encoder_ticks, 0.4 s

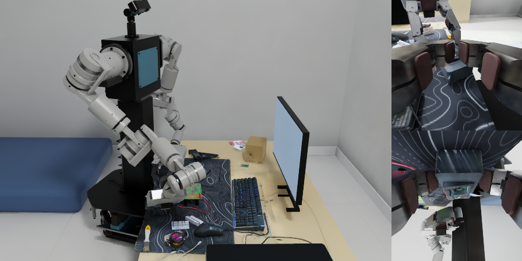R joints 137 -97 -28 -50 152 -124 -159, 266 -293 33, -44 63 -64, -84 -55 3, 72. L joints -70 -81 152 -103 -40 25 58, 210 -196 85, 12 -95 -30, -99 -12 -2, 21. Camera 940 -1678 962, -32 88 -34, 94 34 0
3607,949,1734,1477,3772,632,235,72,1255,1123,3779,875,1588,2327,2705,21

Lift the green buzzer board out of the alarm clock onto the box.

3588,930,1751,1417,3779,624,240,66,1255,1123,3782,875,1586,2325,2707,20
